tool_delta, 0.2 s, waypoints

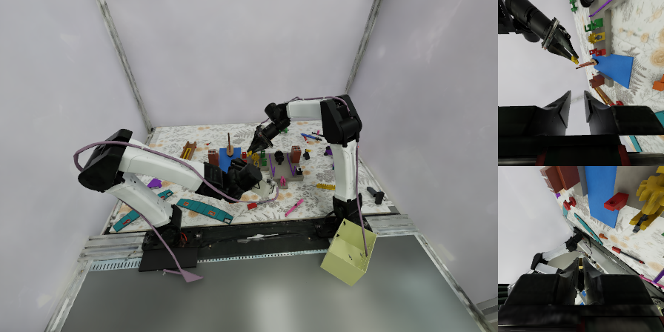R 5 550 677, -79 57 -25, 61 77 -19, 9. L -36 520 560, 24 33 91, -22 94 -28, 30. Camera 707, 0 69 73, 100 0 0

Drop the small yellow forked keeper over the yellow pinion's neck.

R511498492512511449491 L504504501499502495501
